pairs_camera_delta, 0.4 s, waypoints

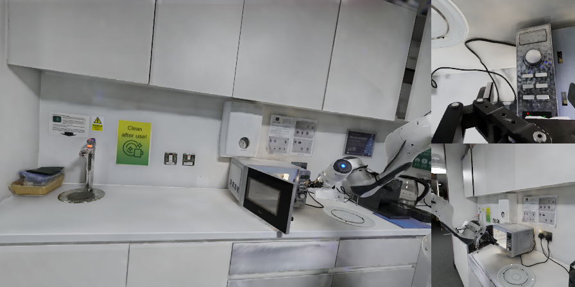R 570 264 1206, 5 49 87, -98 -13 13, 87. Camera 488, 12 -99 -10

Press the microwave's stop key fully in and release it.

position x=-1 y=+1 z=+3 rotation rx=-0.1 ry=-0.1 rz=+0.1 grip=+1
